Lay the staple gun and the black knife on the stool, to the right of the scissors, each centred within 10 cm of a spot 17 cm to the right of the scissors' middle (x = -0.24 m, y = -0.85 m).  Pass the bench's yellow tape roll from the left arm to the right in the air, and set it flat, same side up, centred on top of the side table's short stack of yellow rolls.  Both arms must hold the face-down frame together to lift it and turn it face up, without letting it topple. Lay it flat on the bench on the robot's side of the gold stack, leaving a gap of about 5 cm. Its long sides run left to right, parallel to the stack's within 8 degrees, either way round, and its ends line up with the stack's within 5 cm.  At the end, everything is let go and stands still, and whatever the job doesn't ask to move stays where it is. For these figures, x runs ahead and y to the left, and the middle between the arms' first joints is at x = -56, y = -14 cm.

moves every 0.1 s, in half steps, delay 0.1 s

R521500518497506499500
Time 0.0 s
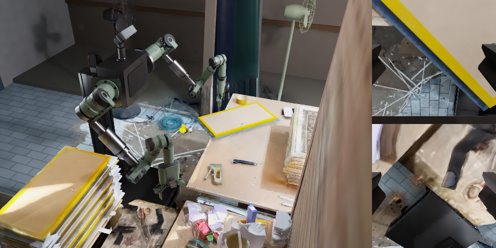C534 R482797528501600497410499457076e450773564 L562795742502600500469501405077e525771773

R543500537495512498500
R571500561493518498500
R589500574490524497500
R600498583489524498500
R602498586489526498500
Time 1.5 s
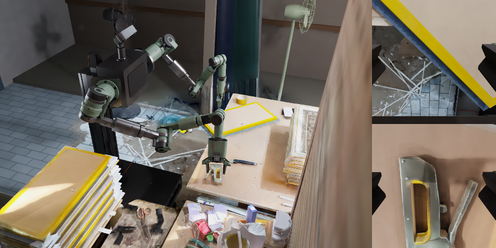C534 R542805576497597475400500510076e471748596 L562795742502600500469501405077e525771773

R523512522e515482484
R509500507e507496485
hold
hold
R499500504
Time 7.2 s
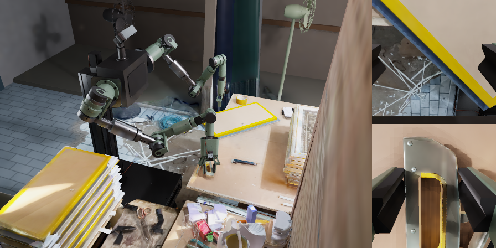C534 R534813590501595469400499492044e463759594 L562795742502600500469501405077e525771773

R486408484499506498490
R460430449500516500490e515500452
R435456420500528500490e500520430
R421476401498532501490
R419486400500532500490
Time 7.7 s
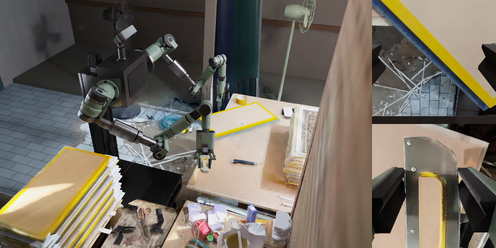C534 R522795576497595469400500510044e465760584 L562795742502600500469501405077e525771773

R416490399500532500490
R416488399500534500490
R421488405500532500490
R424490408500530500490e474520452
R441492430500524500490e479516471
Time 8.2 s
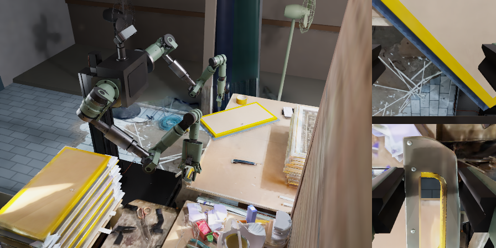C534 R503792552489595471407500536044e460766569 L562795742502600500469501405077e525771773

R456496450500518500490
R478498474500508500490
R494500494
hold
hold
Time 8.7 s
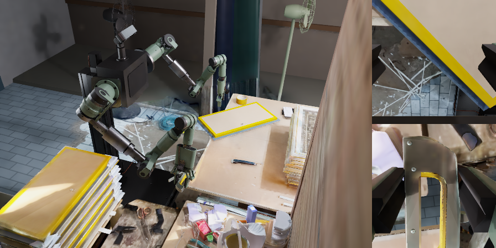C534 R495792543486595472411500546044e457768564 L562795742502600500469501405077e525771773

R503498497e500500500
R508496487503498497490e501498502
R516496473505496492490e501500502
R520494456506494487490e498500501
R519494440507494485490e498500501
R514494422506496483490e498498501
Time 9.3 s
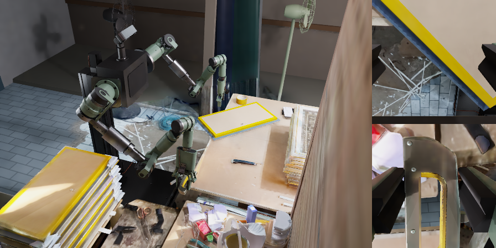C534 R499791536494597476409504541044e457768564 L562795742502600500469501405077e525771773

R504496407504496482490e500498500
R491500393500498483490e497498499
R471508379499500485490e499498496
R447516370497502491490e499498496
R421524369494506494490e498500494
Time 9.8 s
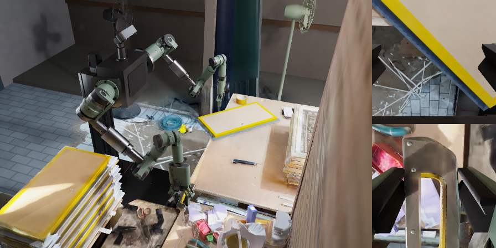C534 R496791508508597477409517538044e456768564 L562795742502600500469501405077e525771773

R397532376493506498490e495500493
R375542386493508505490e495500491
R358550403495508510490e495502491
R346552422497508514490e494502489
R343552442498508518490e493504492
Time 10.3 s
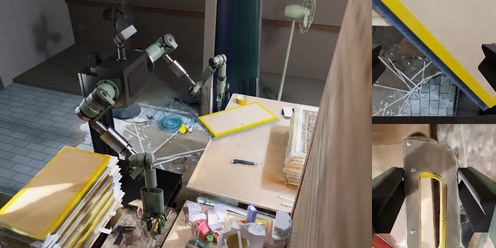C534 R465801478504596471410516541044e455768562 L562795742502600500469501405077e525771773

R348550464501506519490e493504492
R365542479502506518490e494504494
R388534490501504515490e494504496
R416524498502502512490e495504498
R449514501503502508490e497502499
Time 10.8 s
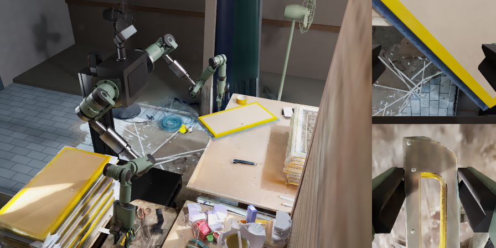C534 R430812471488595472410501544044e454768560 L562795742502600500469501405077e525771773

R481506501e498502501
hold
hold
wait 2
R500514483
R502528463
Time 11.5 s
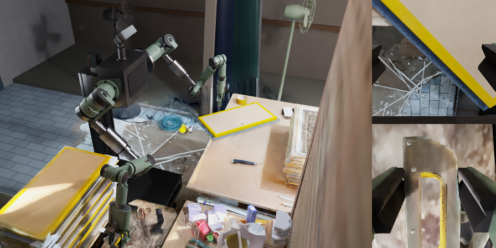C534 R426815470486595473411499545044e453769558 L562795742502600500469501405077e525771773

R501538451
R500544447497500499490
R498538458
R499532473
R500528487
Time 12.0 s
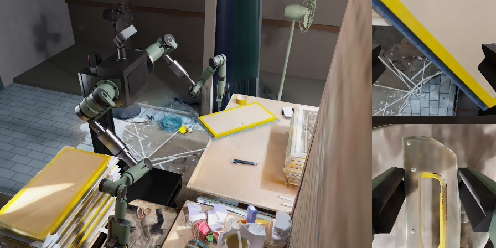C534 R426824460486595472411500545044e450770554 L562795742502600500469501405077e525771773

R501526496
R499516498500500500517
R500504500500502500517
R500500500500502500516
R500500500500500500506e491506499
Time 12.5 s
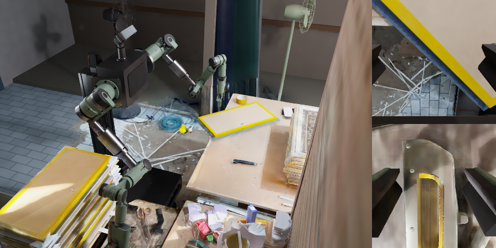C534 R426828459486595472411500545056e449771554 L562795742502600500469501405077e525771773

Re491506499
hold
hold
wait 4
R500480500
R500460500
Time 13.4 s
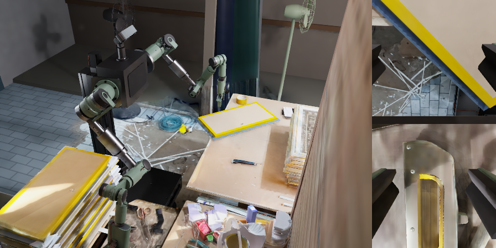C534 R426827459486595472411500545058e449771554 L562795742502600500469501405077e525771773

R506442517500500500517
R512434534500500500517
R515450535500500500513
R513468531500500500505
R507486519
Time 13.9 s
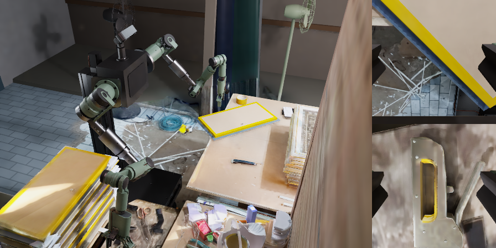C534 R428814464486595472411500545073e453768554 L562795742502600500469501405077e525771773

R502496506
hold
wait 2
R508498504e499500504
R528492511499494503500e499504515
R553484523497486503500e499508532
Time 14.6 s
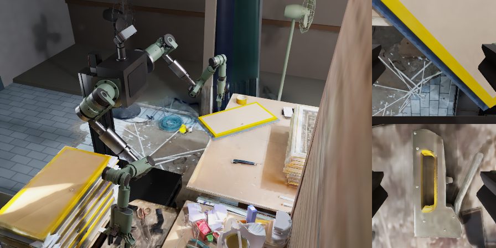C534 R431811467485595471410500544073e453768558 L562795742502600500469501405077e525771773

R576476538497480503500e498510548
R593472558495476504500e495512557
R606470576495474504500e491514569
R613468595495470504500e489514574
R615466611494468502500e484512578
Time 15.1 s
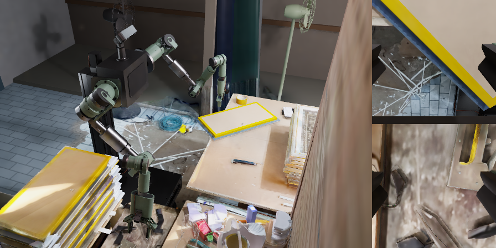C534 R453805481489593465403498525073e452771571 L562795742502600500469501405077e525771773

R612468625494468502500e480512580
R602470635496468501500e477508578
R589470638496470499500e476506575
R573472635495472498500e474506569
R557476626497474499500e474504558
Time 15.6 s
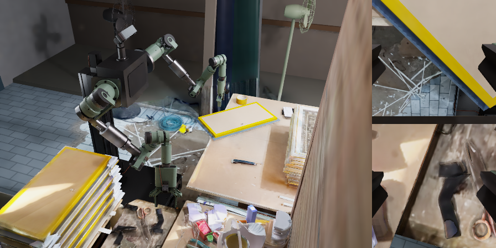C534 R480796514500591459400499498073e447773590 L562795742502600500469501405077e525771773

R541480606499480498500e481502547
R527484580499486498500e483500536
R515492548497490499500e489502521
R504498518e495502508
hold
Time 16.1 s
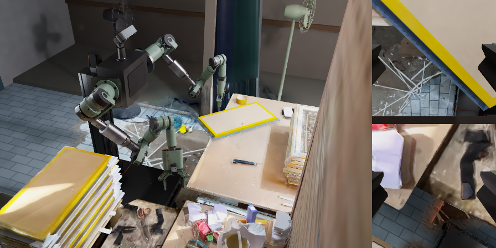C534 R488792535507590457401500483073e443774600 L562795742502600500469501405077e525771773

hold
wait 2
R523500517500492500500
R547500536499482498500
R572500557499472496500e495508487
R587500569497466497500e497512475
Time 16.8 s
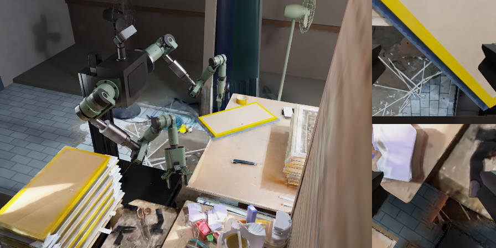C534 R495792540512590458403501474073e442774602 L562795742502600500469501405077e525771773

R594500570495462498500
R598500577496462495500
R602500582496460495500e513498484
R602500582497460497500e521498469
R602500576495460498500
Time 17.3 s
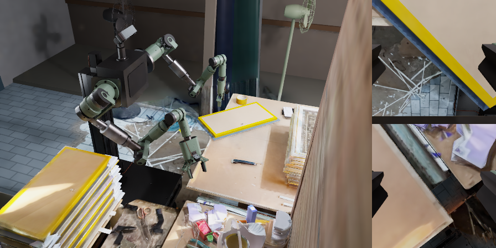C534 R520793561529588462418502443073e444774599 L562795742502600500469501405077e525771773

R603500579496460495500
R602500582496460495500e531486474
R602500582496460495500e539484462
R602498576496460495500
R603498579496460495500
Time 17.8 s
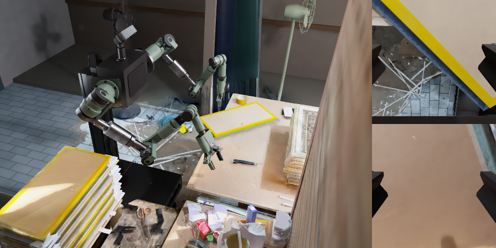C534 R547794582545585473445502417073e452770594 L562795742502600500469501405077e525771773

R602500582496462495500e549466476
R600502581497464497500e553460470
R590508565497472497500
R579514560497480497500
R569526556497488499500
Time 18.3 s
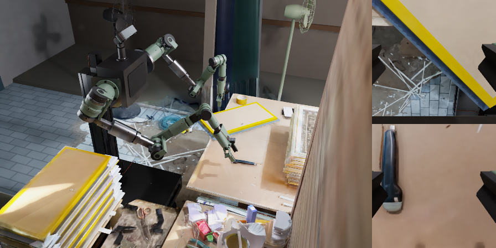C534 R572796601554583485473501404073e463761591 L562795742502600500469501405077e525771773

R567534555500494500500e538454510
R554532542e534456505
R543524531
R523512517
R506500506
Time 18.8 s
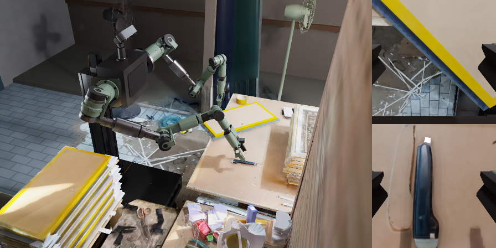C534 R586804612554583487477500403073e471751594 L562795742502600500469501405077e525771773

hold
hold
hold
R502514506499498496469
R505530513497498492469
R503534509498498494476
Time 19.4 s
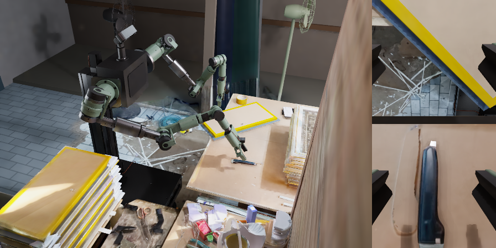C534 R587805613556582487478500403058e470751594 L562795742502600500469501405077e525771773

R499530504499498496495
R499528503499500498506
R498530501
R500526500e502502489
R500526500e502502487
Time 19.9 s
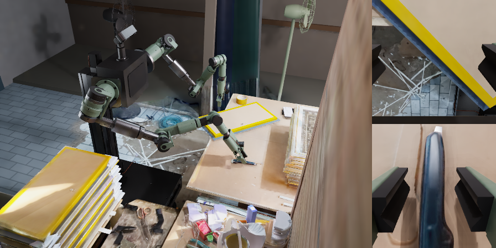C534 R587813615558580487478500402041e468754595 L562795742502600500469501405077e525771773

R500516500500498500467
R501502497500500500467
R500498500500500500476
R500500500500500500480
R500500500500500500480
